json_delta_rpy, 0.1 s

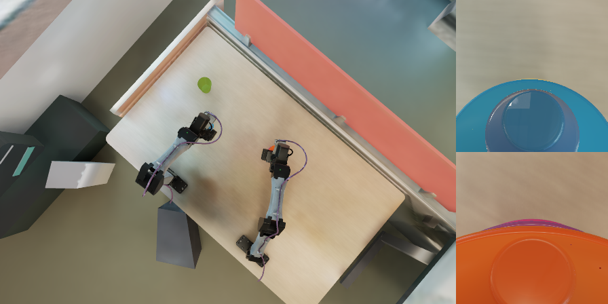R 485 -30 80, 32 18 -93, 50 -87 0, 81. L 350 340 99, 42 3 -91, 8 -100 0, 81. Camera 280 123 1300, 4 3 -100, 66 -75 0

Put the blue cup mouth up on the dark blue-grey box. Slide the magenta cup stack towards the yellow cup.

{"right": {"position": {"x": -0.2, "y": 0.3, "z": -0.1}, "grip": 0.80}, "left": {"grip": 0.80}}
